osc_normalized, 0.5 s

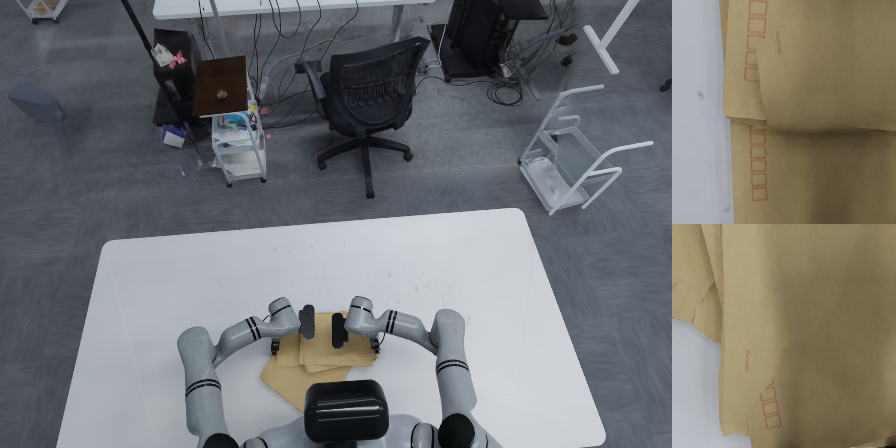R 289 -140 14, -1 -22 -98, 100 -4 0, 64. L 309 191 14, 1 22 -98, -100 5 0, 64. Camera 53 -4 1254, 47 -3 -88, -8 -100 -1

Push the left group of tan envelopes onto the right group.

[-0.014, 0.116, -0.005, 0.158, -0.011, -0.033, -1.00, -0.018, -0.093, -0.004, -0.151, 0.013, 0.021, -1.00]
